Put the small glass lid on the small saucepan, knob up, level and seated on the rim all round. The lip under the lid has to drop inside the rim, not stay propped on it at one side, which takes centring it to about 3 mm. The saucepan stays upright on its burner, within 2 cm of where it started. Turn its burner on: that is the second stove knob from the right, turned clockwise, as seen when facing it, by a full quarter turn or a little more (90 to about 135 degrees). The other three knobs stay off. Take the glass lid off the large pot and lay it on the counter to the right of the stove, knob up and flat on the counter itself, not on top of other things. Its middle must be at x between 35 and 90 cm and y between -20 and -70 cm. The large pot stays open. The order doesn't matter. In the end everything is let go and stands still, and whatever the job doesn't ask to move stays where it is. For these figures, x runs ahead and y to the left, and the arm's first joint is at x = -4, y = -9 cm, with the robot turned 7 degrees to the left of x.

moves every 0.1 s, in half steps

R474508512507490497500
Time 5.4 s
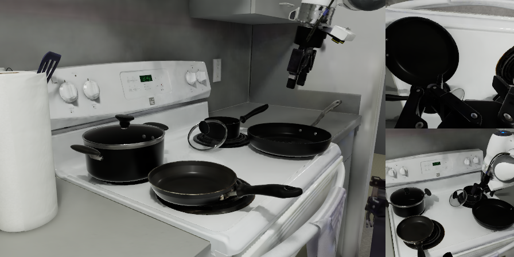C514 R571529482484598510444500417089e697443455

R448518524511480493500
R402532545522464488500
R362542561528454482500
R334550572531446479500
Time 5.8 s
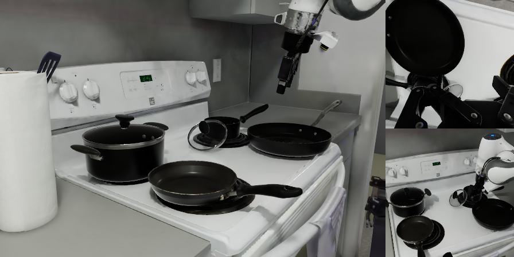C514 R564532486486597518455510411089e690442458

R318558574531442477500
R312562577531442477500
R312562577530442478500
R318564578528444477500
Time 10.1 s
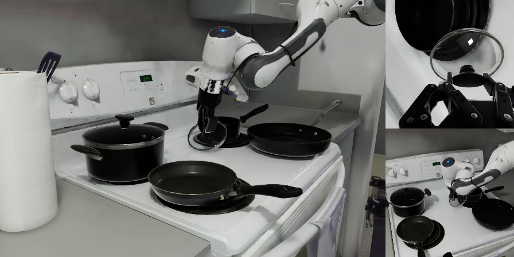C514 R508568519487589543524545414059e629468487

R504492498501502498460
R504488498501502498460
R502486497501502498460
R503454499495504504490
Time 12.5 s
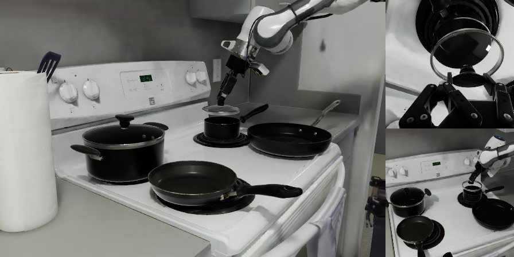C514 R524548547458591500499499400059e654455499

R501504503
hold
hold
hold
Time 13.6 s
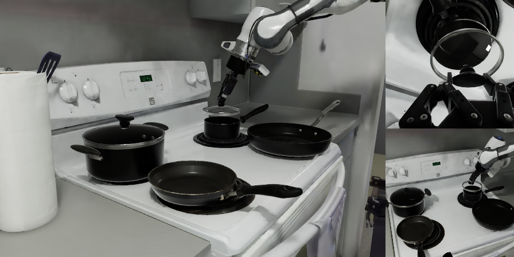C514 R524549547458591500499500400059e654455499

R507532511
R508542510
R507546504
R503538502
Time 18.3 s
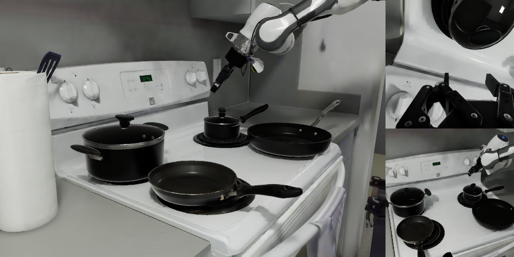C514 R518537560445582519473504404068e653454497

R439400584506560532491
R441414577504552528486
R444424569503546525494
R452446555502536520493
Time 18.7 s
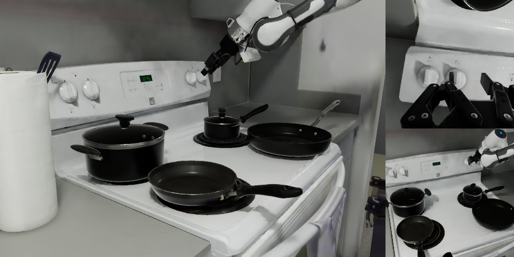C514 R512523571442573536449502414053e650455495

R457464544502528515500
R466486528501516510500
R474498519499510506500
R481504512498506503500
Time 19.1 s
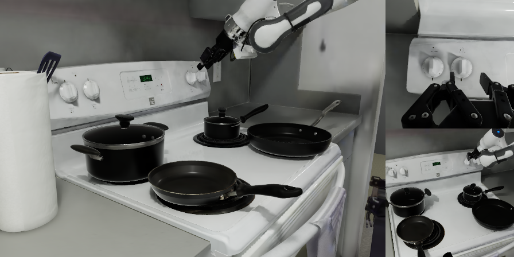C514 R509519574441570542442500419051e647456494

R485504509
R486504508
R487504506
R488506504
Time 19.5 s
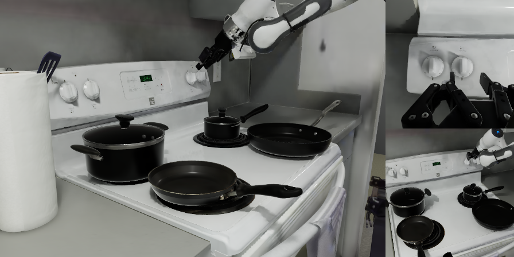C514 R508519575441569542441499419051e646457495

R492506505
R496504502
hold
hold
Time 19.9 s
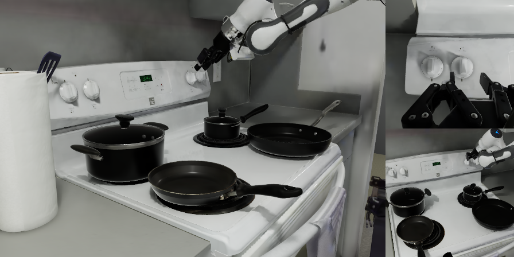C514 R507520575441569542440499420051e645458495

R503498499
R504498498
R504500498
R504500498
R504500498
R504500498
R504500498
R493520507
R482540515
R472554523
R462558528
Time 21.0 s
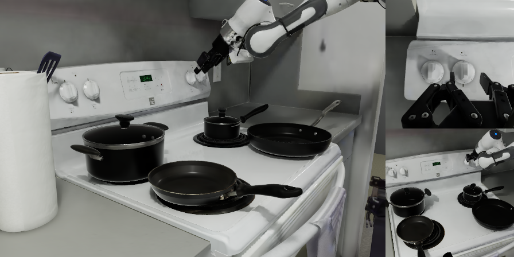C514 R507523576442570542440499420051e644459496

R461546525
R463530522
R471512517502498504476
R478502512502498504476
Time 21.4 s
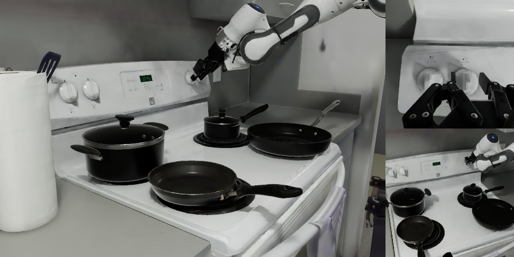C514 R503530578443571542440499420048e640463499

R485496509502498504479
R487496506502498504490
R490498505
R490500505
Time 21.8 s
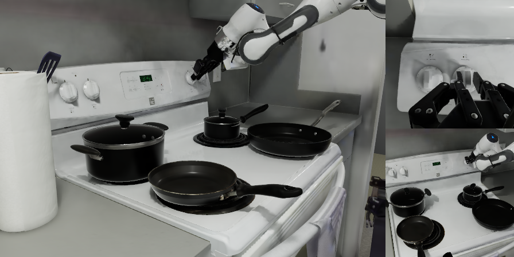C514 R502529579443570542440499420027e639464499

R492502505
R493502503
hold
hold
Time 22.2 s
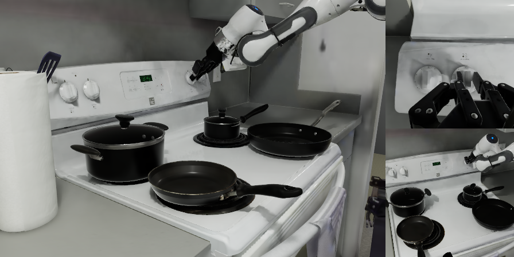C514 R501530580442570542441499420027e638465500

hold
R503500499499500502473
R504502498495502504473
R504506498488504509477
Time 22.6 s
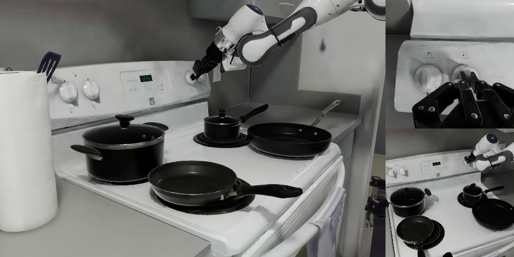C514 R501529580441569542441499419014e638465500

R505510496480508513486
R506512494468512522486
R506516494460514527486
R506518494455516531490
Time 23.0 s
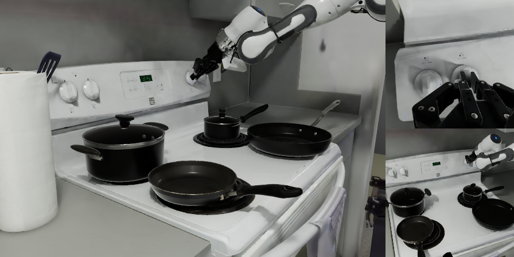C514 R501529580437568537438485423014e640465502

R506520494451516533490
R506524494450516535490
R504526493450516535490
R504530493450516535490
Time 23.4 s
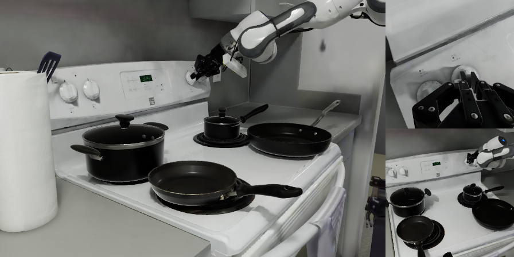C514 R500529579427563526438454437014e644467509

R504532493451516533490
R504536493450516532490
R504538493450516532490
R504540493449516534490
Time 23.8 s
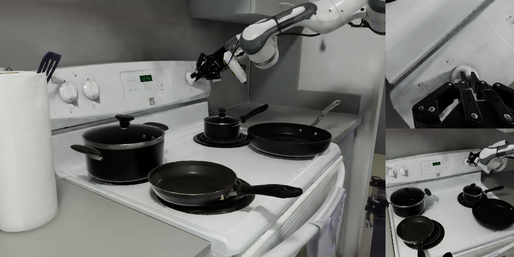C514 R500529579418554519444430456014e650470518

R504544493449516534490
R505546491447516533490
R505548491448514531490
R505548491448514531490
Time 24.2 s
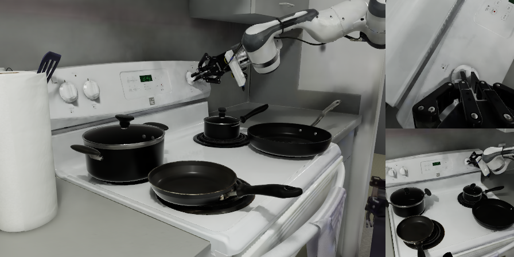C514 R500529579411543515454414476014e655477527

R505550491448514531490
R505548491447516533490
R504548490447516533490
R502548492448516531490
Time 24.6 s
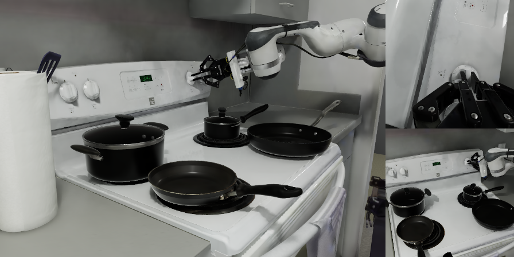C514 R500528579405528513472404504014e661492538

R504546493448514531490
R504540493452514529490
R503534495453512527490
R505516496458510523490
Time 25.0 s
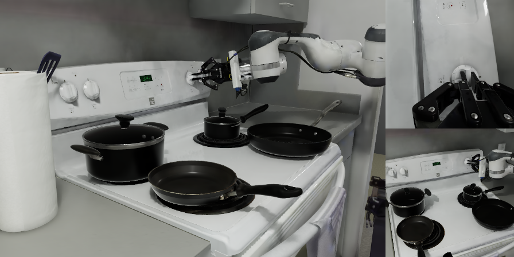C514 R500528579402516515489404526014e663507544

R504500498462510519490
R504500498473506514490
R504502498481504507490
R504502498488504504490
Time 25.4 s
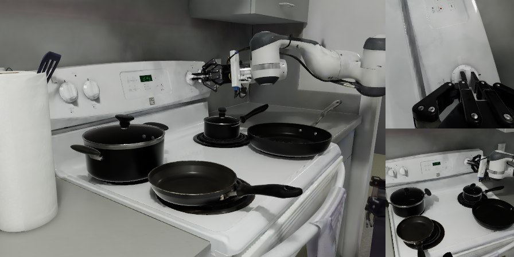C514 R500528579402510516496407537014e664516546

R504502498492502502490
R504502498493502500490
R504502498494502499490
R504502498
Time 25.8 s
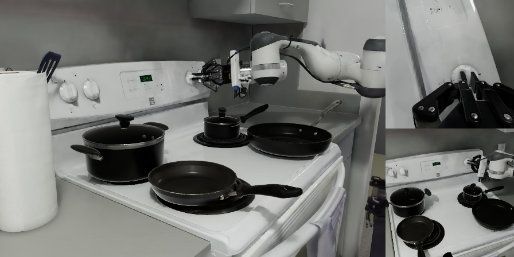C514 R500528579402510516497408539014e664516546

R504502498
R504502498
R504502498
R504502498
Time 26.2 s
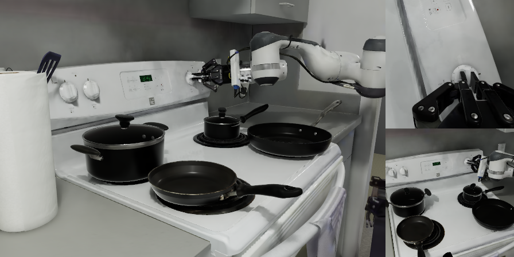C514 R500528579402510516498409541014e663516546

R504502498
R504502498
R504502498502500497530
R505502496502500497530
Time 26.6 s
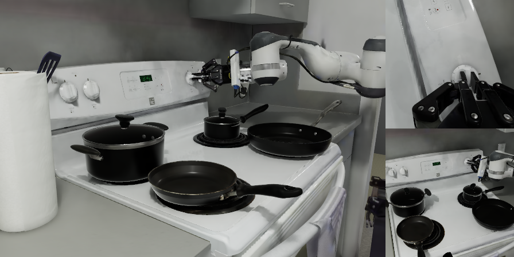C514 R500529580402510517498409541019e664516546

R505502496502500497530
R499492486503496499520
R515478460506492499510
R532468437508492495500
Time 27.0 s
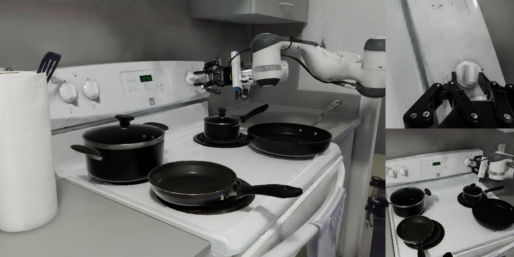C514 R502530579402511518497408540045e665515546

R518474398519480481500
R497482367530470467500
R472492351540462454500
R457494349547458447500
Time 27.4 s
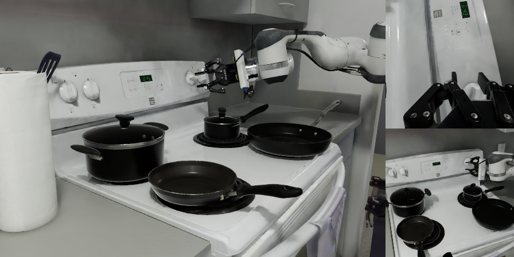C514 R502531562403523506480406528044e666500542

R450490356551458444500
R447478361555460445500
R441458360560460448500
R434438351563460452500
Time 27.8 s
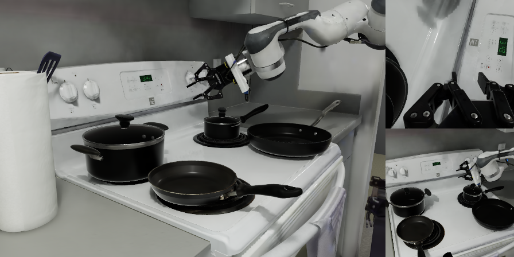C514 R496539544413549495451413500044e654475523

R430432335564462457506
R430446316563462459506
R431480303564462462510
R430520297562460461505
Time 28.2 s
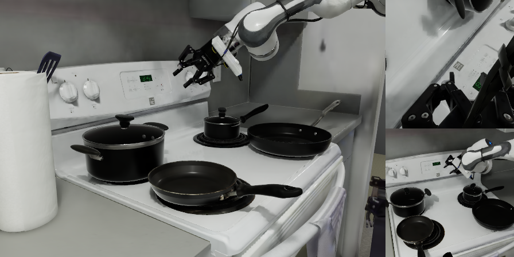C514 R488527526423564502439427470052e643459496

R428548293563462463511
R425566294564462464507
R422572295565464467514
R418572294568464469508
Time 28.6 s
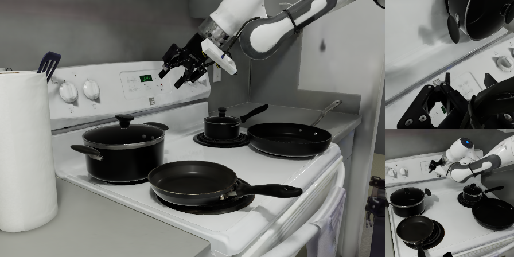C514 R480525502432572514435450442065e636459478

R412574296569466472515
R409576296572466474508
R414576311567470478515
R419574326561472481509
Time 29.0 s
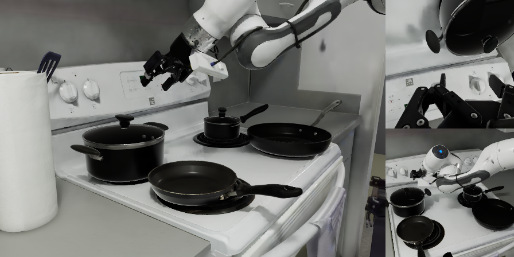C514 R470527475436570531441479422083e627466464

R433572360550476484509
R444570388539480486500
R461568422529484487500
R473566441522488488500
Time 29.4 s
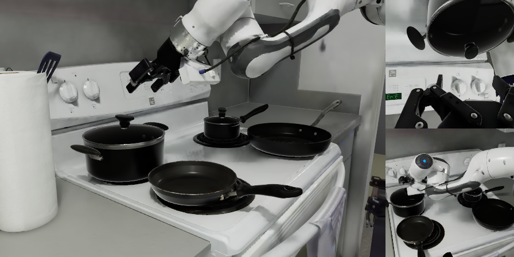C514 R463528465435566538444492418089e622473457

R484566450516488486500
R491566450513488487500
R496566446511488486500
R497568444511488486500
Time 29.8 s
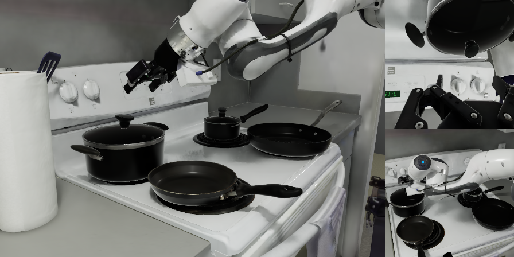C514 R462529464435565539445494417089e621475456

R498566447508490486500
R498552461506492490500
R497532482504494493500
R497510501
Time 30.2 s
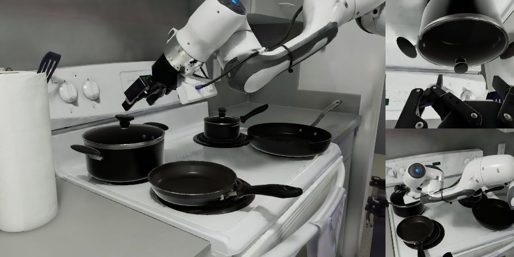C514 R462537457437567539448500415089e619479454

R499496509
R502492508
R504494505
R506500499
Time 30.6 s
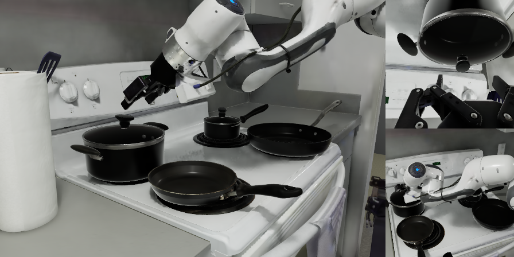C514 R461536459436567539448500414089e618480454

R507500497
R507500497
R506500499
R507500500
R506500501
R506500501
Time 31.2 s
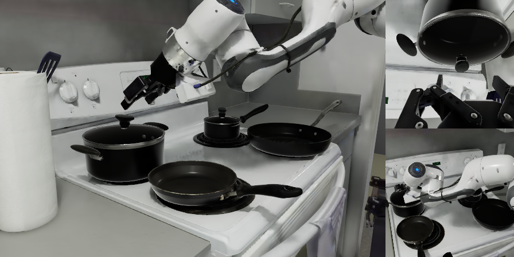C514 R461536458436567539448500414089e618480454

R506502501
R506502501
R506502499
R503502499
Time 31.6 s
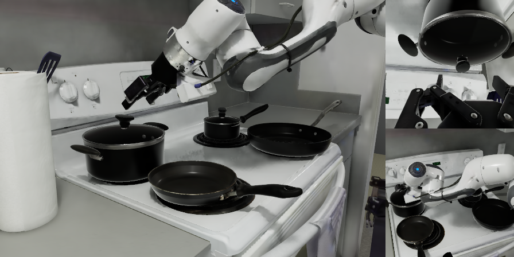C514 R462536459437567539448500414089e618479454

hold
hold
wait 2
R478520512500494500500
R461540525500488500500
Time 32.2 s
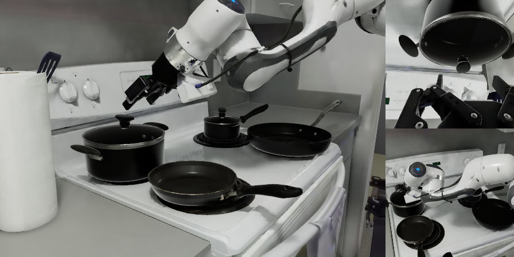C514 R462537459437567538449501414089e618479455

R444554534499486502500
R433564536499486502500
R433554525498490503500
R439542512500492504500
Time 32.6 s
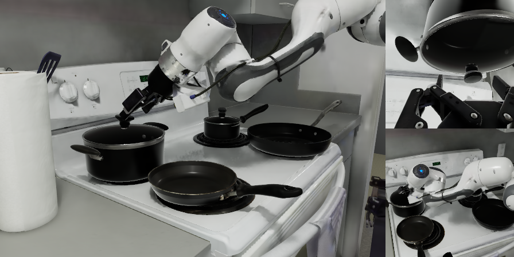C514 R458544465436569535452501412089e615484458

R450524497499494506460
R460510492499494506460
R469502490500496504460
R474500493500496504469
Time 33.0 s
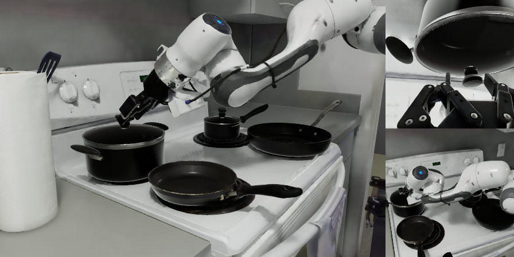C514 R455546465435568535453501412059e612489459

R475502494500496504479
R477504495501496503490
R479504499
R481498500
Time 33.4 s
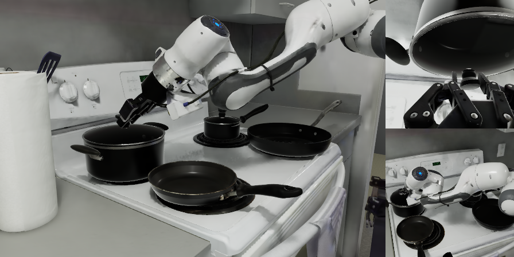C514 R454548465435568534455501411044e612491459

R486490501
R489486498
R497486498
R501492498
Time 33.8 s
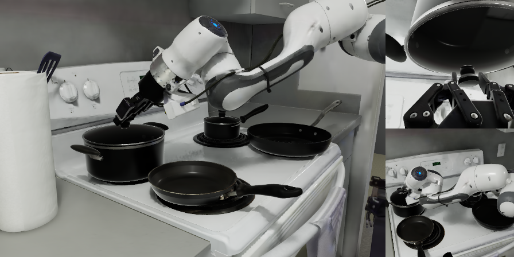C514 R452547465434567534455500411044e611493459

R503498499
R506500499
R504500500498502499460
R506498499498502499460
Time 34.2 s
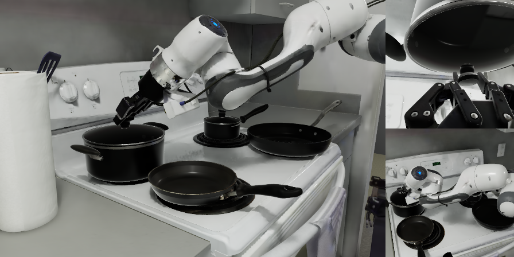C514 R451546465434567533455500411037e611493459

R504496500500500500460
R506494499500500500466
R506490499500500500466
R506488499500500500466
R506476499
R506464499
